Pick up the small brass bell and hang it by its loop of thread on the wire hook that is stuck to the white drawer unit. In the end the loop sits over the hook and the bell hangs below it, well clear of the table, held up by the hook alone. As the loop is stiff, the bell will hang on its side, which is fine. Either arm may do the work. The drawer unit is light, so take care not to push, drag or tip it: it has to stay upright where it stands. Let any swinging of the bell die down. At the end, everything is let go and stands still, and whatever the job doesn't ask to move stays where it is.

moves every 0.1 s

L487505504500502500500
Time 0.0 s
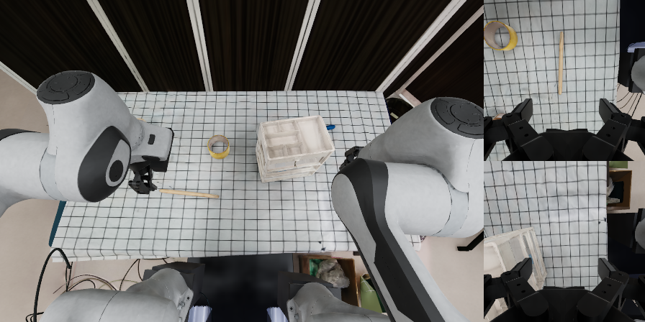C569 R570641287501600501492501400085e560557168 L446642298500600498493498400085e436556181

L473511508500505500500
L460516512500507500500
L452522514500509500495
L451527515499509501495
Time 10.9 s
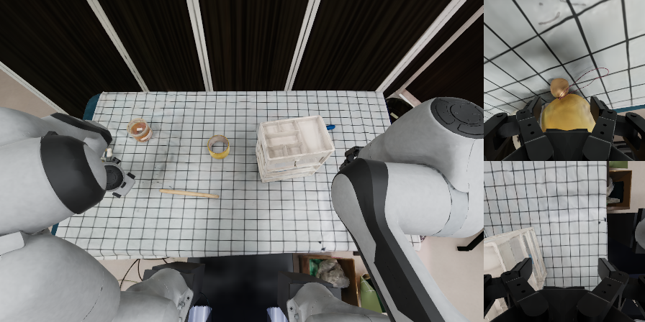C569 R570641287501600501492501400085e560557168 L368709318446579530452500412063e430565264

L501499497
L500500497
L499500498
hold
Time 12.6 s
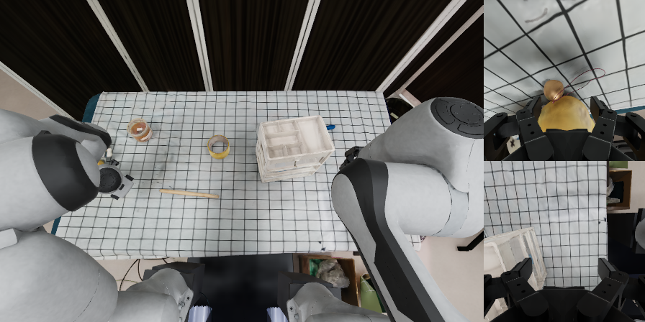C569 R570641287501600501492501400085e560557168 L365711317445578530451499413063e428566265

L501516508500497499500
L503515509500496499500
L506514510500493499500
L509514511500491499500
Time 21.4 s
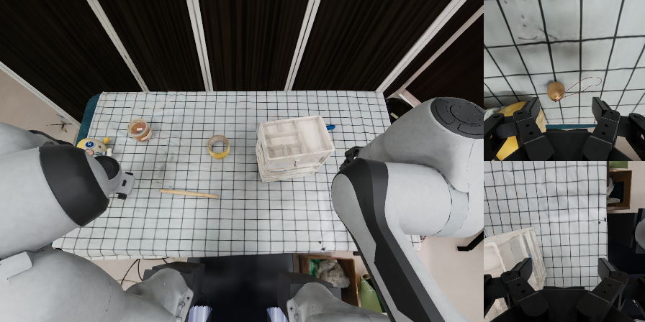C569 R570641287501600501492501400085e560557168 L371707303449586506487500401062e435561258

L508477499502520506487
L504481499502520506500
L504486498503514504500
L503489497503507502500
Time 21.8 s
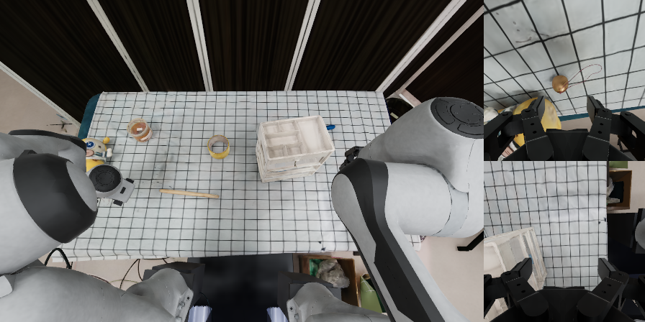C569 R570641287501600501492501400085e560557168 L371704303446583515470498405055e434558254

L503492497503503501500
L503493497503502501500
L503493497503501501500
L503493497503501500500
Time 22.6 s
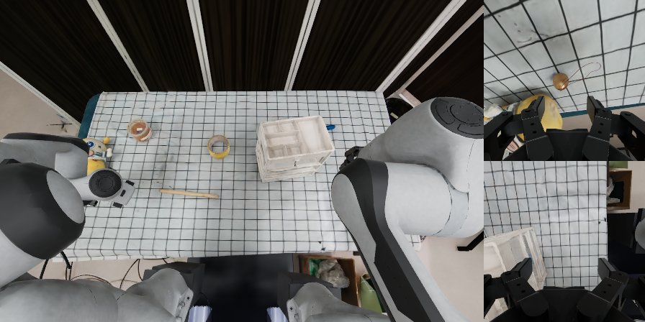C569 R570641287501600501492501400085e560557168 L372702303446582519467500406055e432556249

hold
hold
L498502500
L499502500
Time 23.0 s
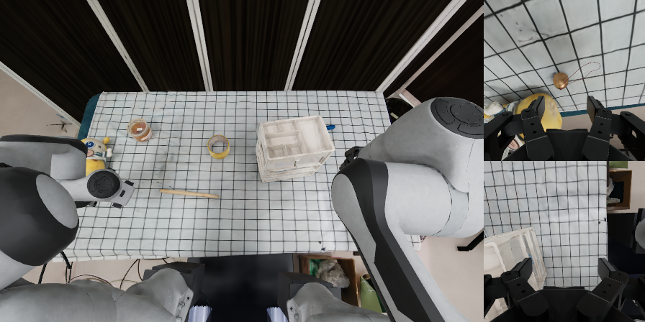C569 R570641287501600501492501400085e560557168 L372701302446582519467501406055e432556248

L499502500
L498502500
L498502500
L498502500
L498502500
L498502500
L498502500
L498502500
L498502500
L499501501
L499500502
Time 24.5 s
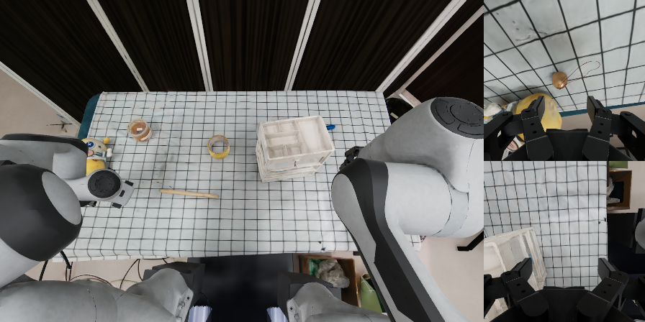C569 R570641287501600501492501400085e560557168 L372701302445581519467500406055e432556249

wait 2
L501501502500504498500
L500501503499509498500
L498503504499513497500
L495505504500513497500
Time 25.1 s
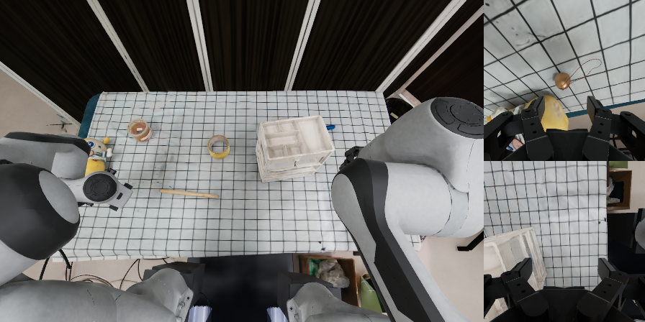C569 R570641287501600501492501400085e560557168 L372701303449582524456498410055e431556249

L494509504500513496500
L493512505500512496500
L493517507499510496500
L492519508499507497500
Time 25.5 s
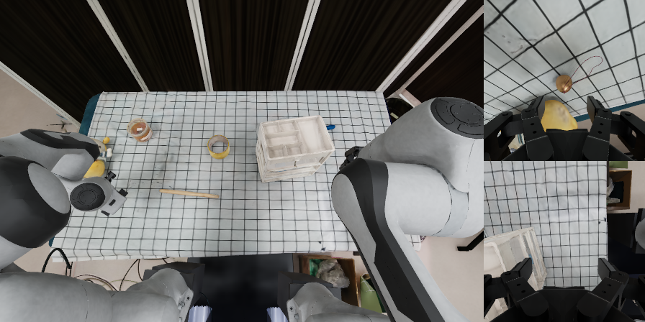C569 R570641287501600501492501400085e560557168 L370704304455584530443499418055e426558252

L493516507500504498500
L494515507e482509509
L495513507e482507505
L493509507
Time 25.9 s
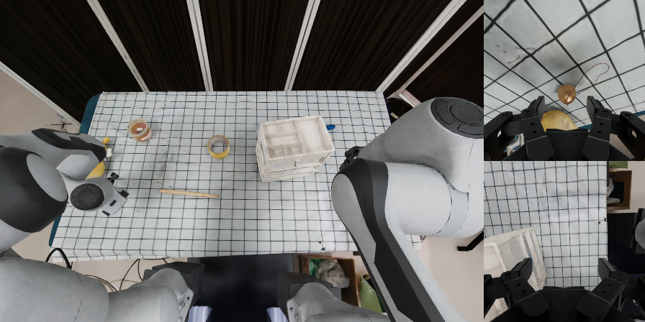C569 R570641287501600501492501400085e560557168 L370710305458586530441499420055e422561256

L490506505
L489505505
L490505506
L491505507e486504499
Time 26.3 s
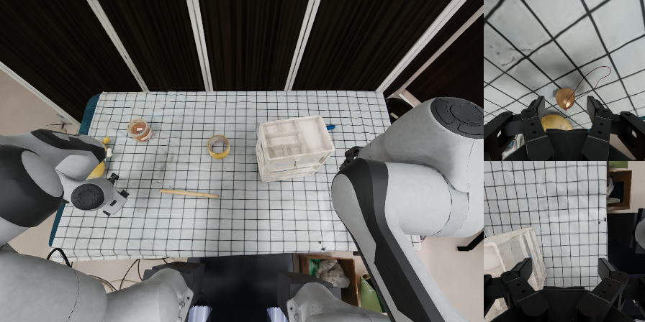C569 R570641287501600501492501400085e560557168 L369712305458586530441499419055e419563257

L492503506502500501493e487502497
L492500505502500501493
L491497503502499502493
L491496504
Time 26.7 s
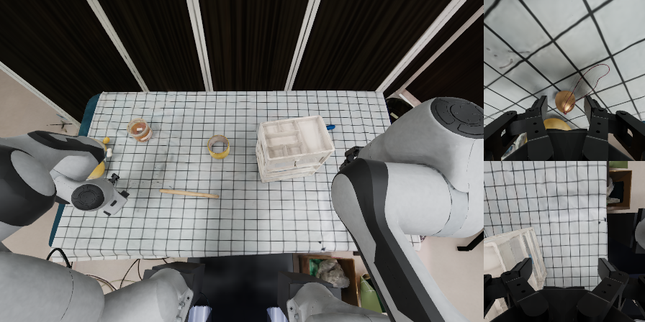C569 R570641287501600501492501400085e560557168 L369714305459586530441500419048e417564257

L493495505
L494495505
L494496504
L496496502
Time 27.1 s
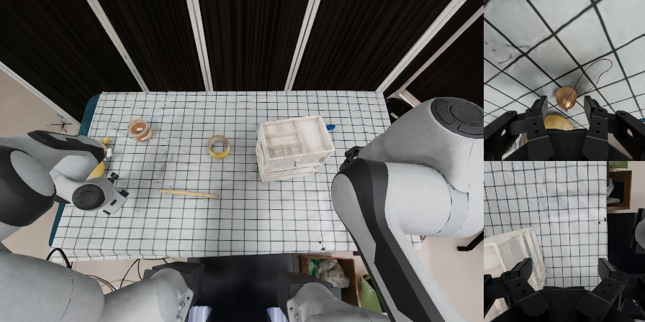C569 R570641287501600501492501400085e560557168 L368714307458585531441500419048e416564257

L497497500
L499497500
L500498500
L501498500
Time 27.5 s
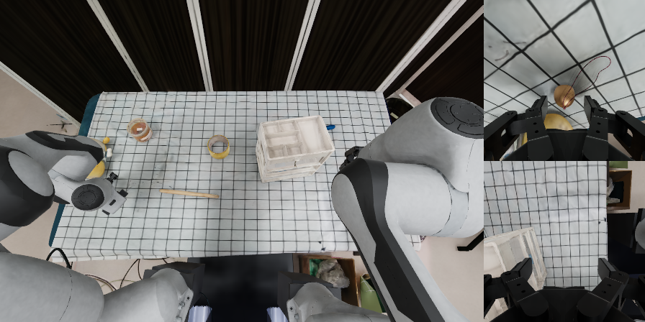C569 R570641287501600501492501400085e560557168 L367714307457585531441500419048e416564257

L501498500
L501498500
L501498500
L501498500
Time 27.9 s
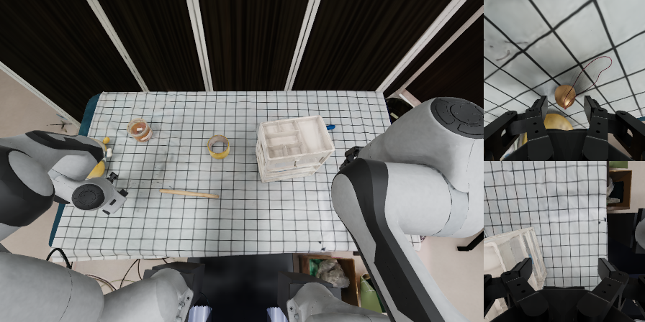C569 R570641287501600501492501400085e560557168 L367714307457585531441500419048e416564257

L501498499500500500460
L501498499500500500460
L501498499500500500460
L501498499500500500468
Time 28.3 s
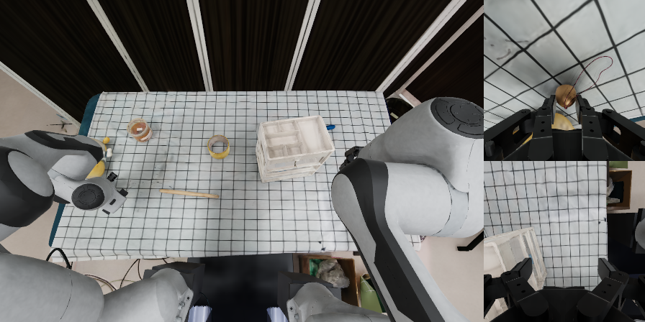C569 R570641287501600501492501400085e560557168 L367713307457585532441500419025e416563257

L501499498500500500475
L501500498499500500475
L501500498499500500475
L501500498
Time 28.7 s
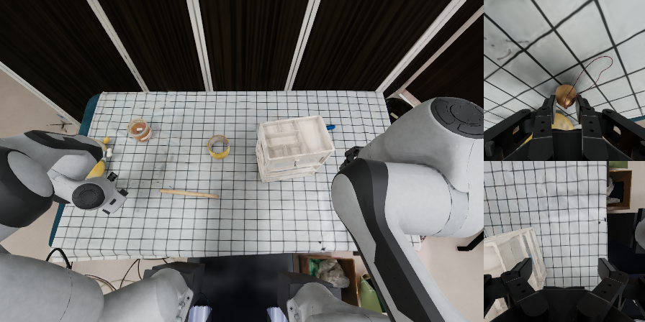C569 R570641287501600501492501400085e560557168 L367713307457585531441500419025e416563257

hold
hold
hold
hold
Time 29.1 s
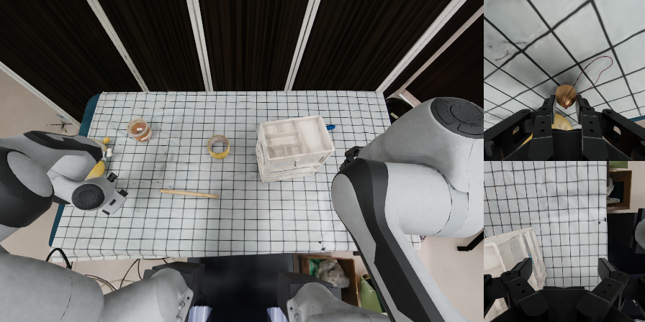C569 R570641287501600501492501400085e560557168 L367713306457585531441500419025e416563257

hold
L502499501
hold
hold
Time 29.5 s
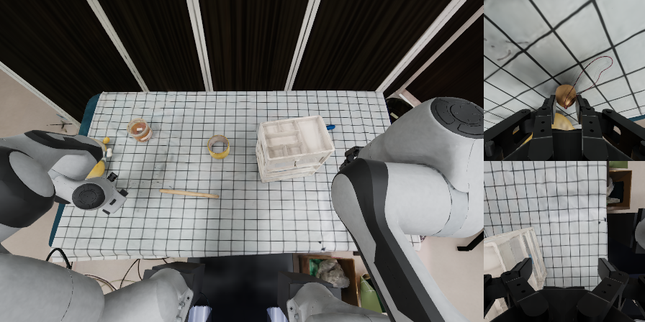C569 R570641287501600501492501400085e560557168 L367713307457585531441500419025e417563257

hold
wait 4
L507488503500503501490
L514475506499506502490
L514475506499506502490
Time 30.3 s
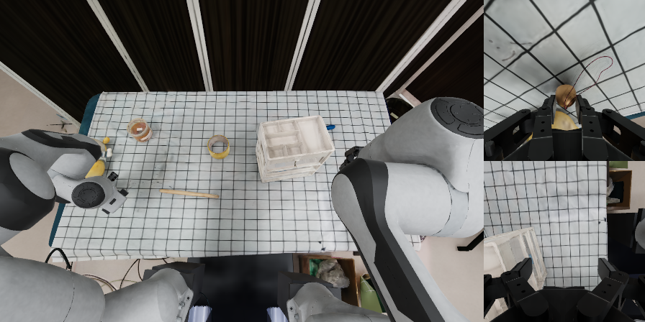C569 R570641287501600501492501400085e560557168 L369711307457585530440498420025e418562256

L522472510499510504490
L529473512499514505490
L530478511498514505490
L535480511498516505490
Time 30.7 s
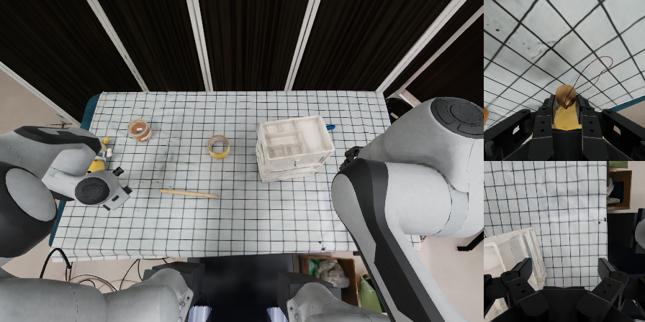C569 R570641287501600501492501400085e560557168 L377703311458584535429494430025e424557249

L537481511497518506490
L530485508498516506490
L532485508498517507490
L534485507498519508490
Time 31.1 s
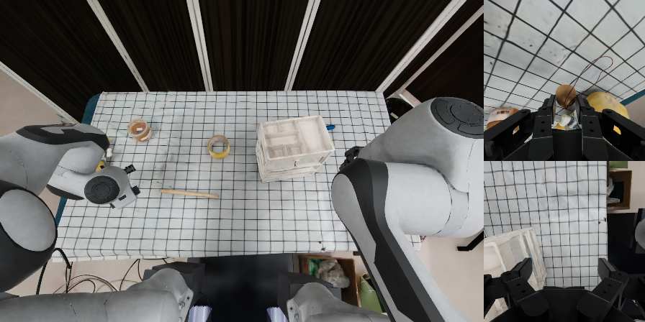C569 R570641287501600501492501400085e560557168 L389698315462584539418489444025e428554244

L526488505498515508490
R505500500 L529488505499517509490
R511500500 L532487505498519510490
R511500500 L525490504499515508490
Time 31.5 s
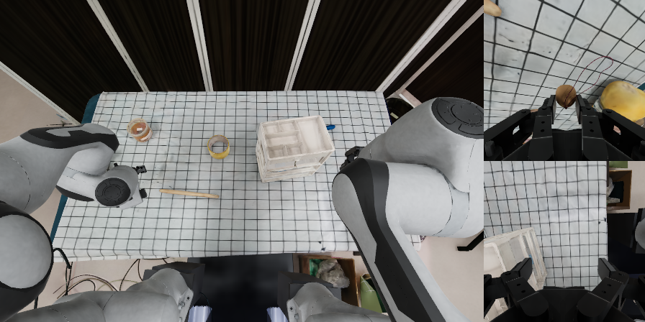C569 R570641287501600501492501400085e560557168 L398696316464583543411483459025e430553239

R516500500 L530489504499516509490
R519500500 L534489504499518510490
R517500500 L527491503500515509490
R519500500 L531490503500517510490
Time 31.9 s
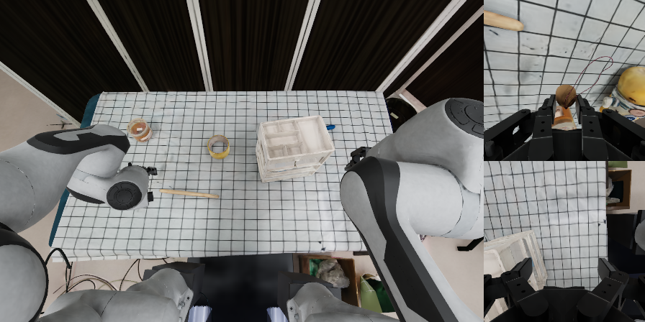C569 R573641287500600501491501400085e560557168 L408693317467582547406476476025e431551234

R520500501 L534489502500519511490
R518500501 L526491502500515509490
R519500501 L530490501500516510490
R521500502 L534490500500518511490
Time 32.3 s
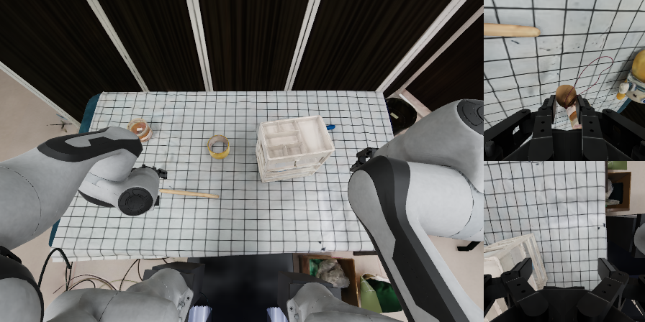C569 R576641286500600501491501400085e560557168 L418691316470581551405469493025e433550230

R518500502 L525492500500514509490
R519500503 L530491499501516510490
R521500503 L533491499500518512490
R518500504 L525492500501514510490
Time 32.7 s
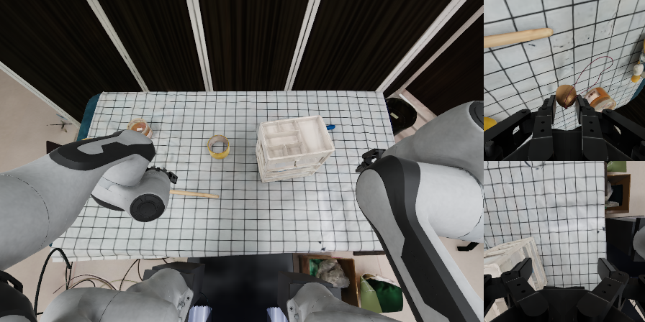C569 R580641286500600501491501400085e559557168 L429689315473580554409461512025e434549226

R520499505 L530491498501516511490
R522499505 L534491497501518512490
R519499506 L525492498501514510490
R521500506 L530491497502516510490
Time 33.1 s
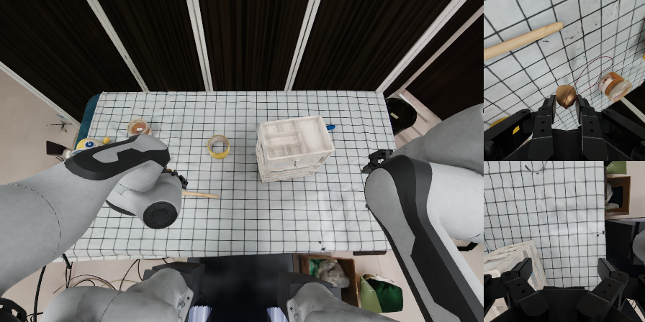C569 R584641285500600501491501400085e559557168 L439688314477578557416454528025e436549222

R522501506 L533491496502518512490
R525501507 L539491494502521514490
R527501507 L544490493502523515490
R522501507 L546490491502524515490
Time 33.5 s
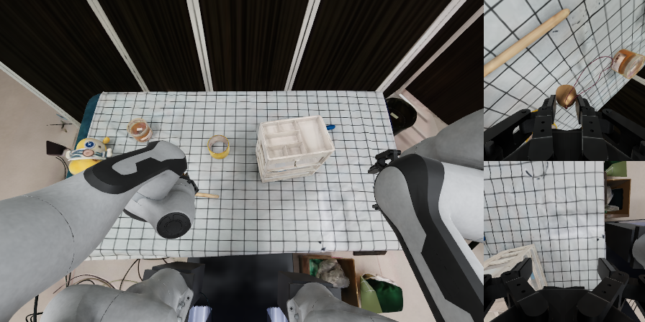C569 R588641285500600501491501400085e559557169 L451687311481577561429446546025e437549219

R517501507 L545490491502524515490
R512501507 L544490491503523515490e512500482
R509501507 L544490491503523516490e512500483
R509501507 L544491491504523516490
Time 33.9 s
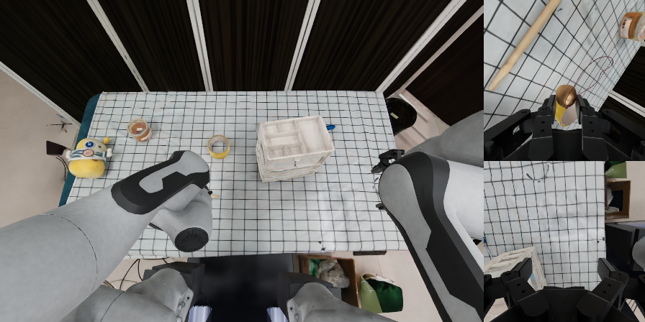C569 R590641286500600501491501400085e560556170 L466685307487575565451438561025e440549215

R508501506 L542491490504523516490
R506501504 L542492490504523516490
R503501503 L544492490504523516490
L545492490505523516490
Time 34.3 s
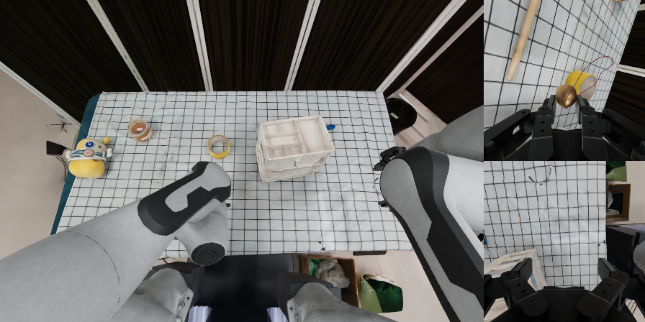C569 R592642287501600500492500400085e560555173 L479684303492573568477432570025e442549212

L547492490505523515490
L549492491506523515490
R499499498 L551491492506523515490
R499499498 L538493497505516511490
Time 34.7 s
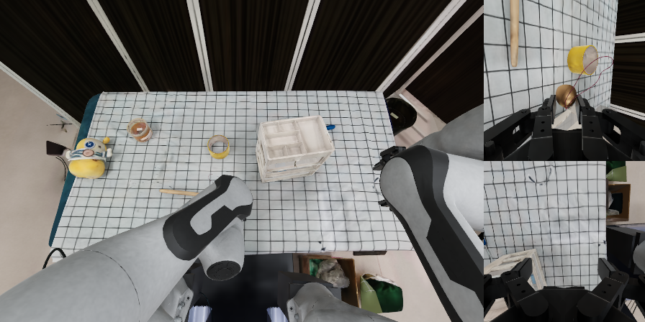C569 R592642287501600500492500400085e560555173 L490683299497570571501429570025e444549211

R499499498 L539495498504516511490
R499499498 L542497497504518512490
R499499498 L535499499503514509490
R499499498 L541501497503515510490
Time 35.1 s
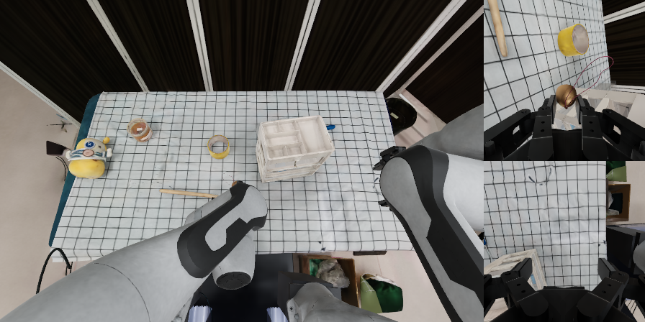C569 R592642287501600500492500400085e560555173 L501679296503567574523428565025e445549209

R499499498 L546503496503516512490
R499499498 L540505498503513510490
R499499498 L546507497503514510490
R499499498 L549508497502516511490
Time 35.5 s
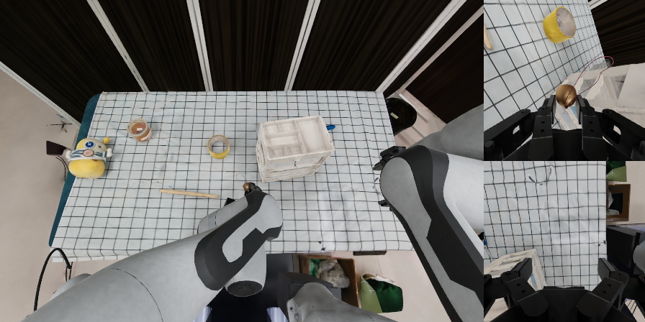C569 R592642287501600500492500400085e560555173 L510678294507565576540429558025e447549211

R499499498 L543509498502513510490
R499499498 L548509498502514510490
R499500498 L552509498503515511490
R499501498 L548509499502513509490
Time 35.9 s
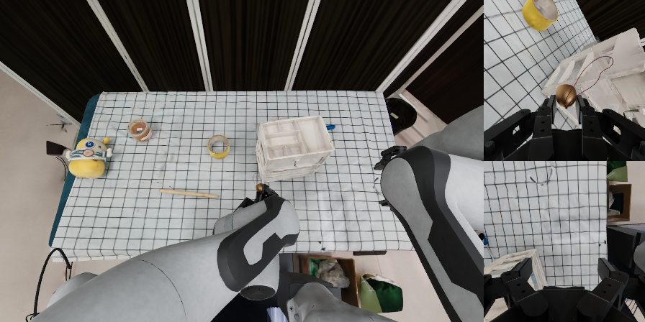C569 R592641287501600501492501400085e560555173 L519678293511564576554432549025e449549215

R499502498 L552509500502513509490
R499502498 L554509502502514510490
R499502498 L555509503502514510490
L544510503501509506490
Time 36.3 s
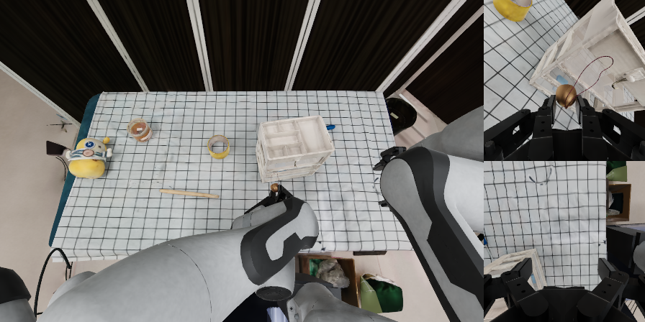C569 R592641287501600501492501400085e560555172 L532677293516563576568437537025e454550221

L540511505501506504490
L535511506501505503490
L535509506501504503490
L534508506501504502490
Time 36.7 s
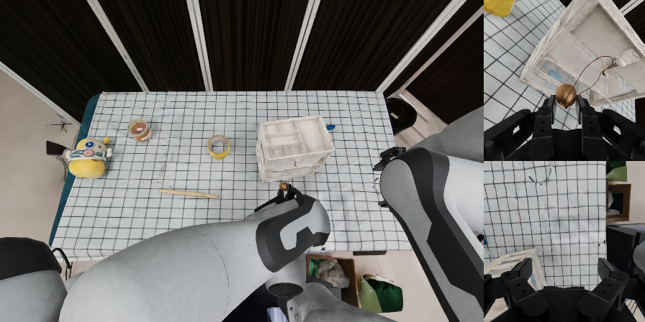C569 R592641287501600501492501400085e560555172 L539678294517562576573440533025e457552226

L531508505500503501490
L528508505500503501490
L525508504
L524507504
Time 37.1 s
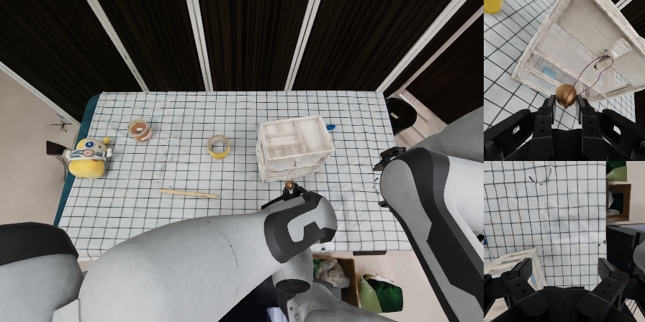C569 R592641287501600501492501400085e560555172 L543678296518563576575441531025e459553229

L524507504501502500490
L524507504
L522507503
L519507502
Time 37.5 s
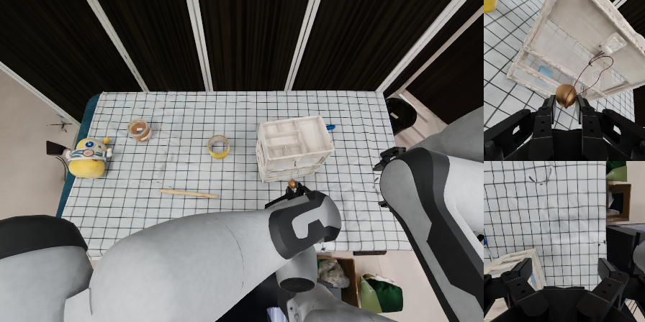C569 R592641287501600501492501400085e560555172 L545678296519562576576442529025e460553231

L517507502
L515507502
L515507502
L514506502
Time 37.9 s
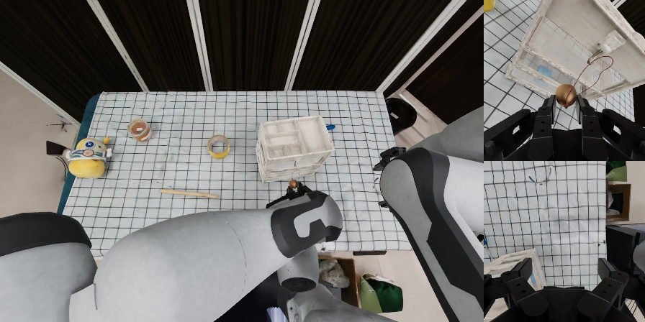C569 R592641287501600501492501400085e560555172 L546678296519562576576442529025e461553231

L513507501
L510507501
L505505501
L502502502
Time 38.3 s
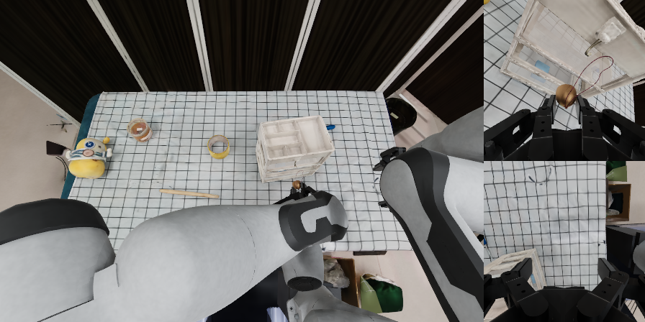C569 R592641287501600501492501400085e560555172 L550680296519563576576442529025e463555235

hold
L498497501
L497496501
L497497501
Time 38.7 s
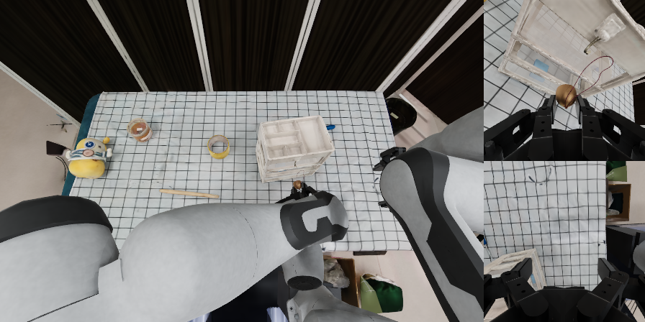C569 R592641287501600501493501400085e560555172 L550680296519562576576441529025e463555236

L496497501
L497497500
L497497500
L497497499
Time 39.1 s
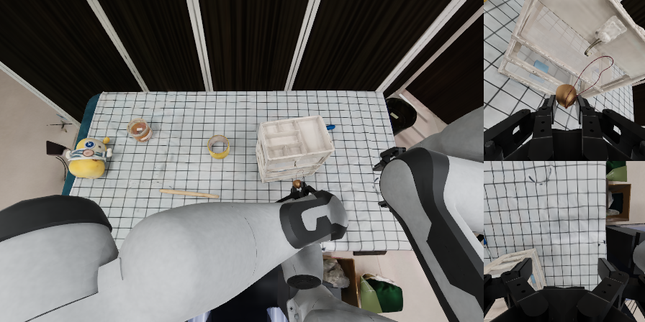C569 R592641287501600501493501400085e560555172 L550680297519562576575441529025e463555236

L498497498
L498497498
L498497498
L498498498
L498499498
L499499498
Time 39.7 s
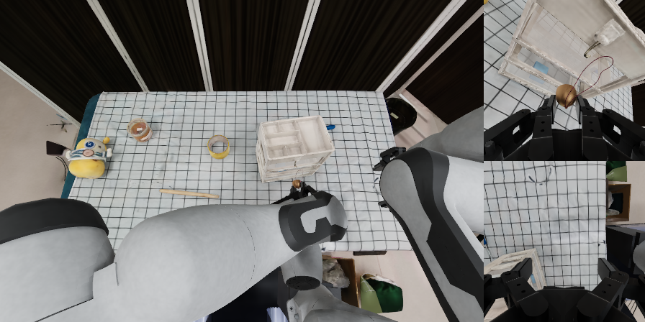C569 R592641287501600501493501400085e560555172 L550680297519562576575441529025e463555235

hold
hold
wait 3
L498506506
L497510511
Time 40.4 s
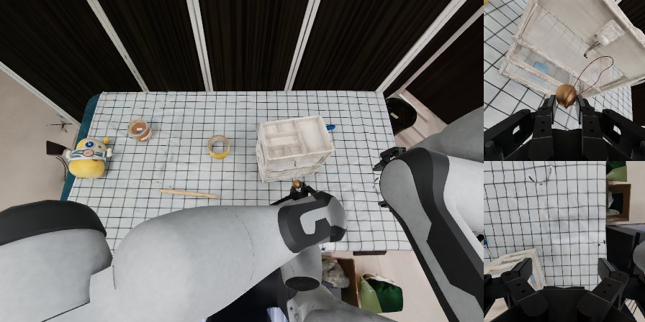C569 R592641287501600501493501400085e560555172 L549679297520562576575441528025e462555235

L496512515
L497514516
L499515515
L501516513
